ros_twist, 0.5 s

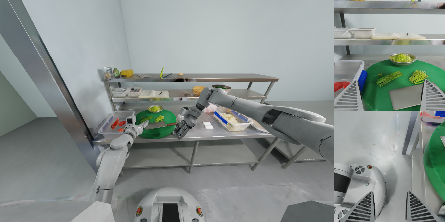R 396 -58 174, -9 49 -86, 99 17 0, 61. L 493 236 215, 96 1 -27, 1 -100 2, 119. Base. Camera -116 28 664, 87 -1 -50, 0 -100 1

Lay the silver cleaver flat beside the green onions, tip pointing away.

right_twist: {linear: {x: 0.000, y: 0.000, z: 0.000}, angular: {x: 0.00, y: 0.00, z: 0.00}}
right_gripper: {position: 0.062}
left_twist: {linear: {x: 0.000, y: 0.000, z: 0.000}, angular: {x: 0.00, y: 0.00, z: 0.00}}
left_gripper: {position: 0.119}
cmd_vel: {linear: {x: 0.048, y: 0.006}, angular: {z: 0.000}}
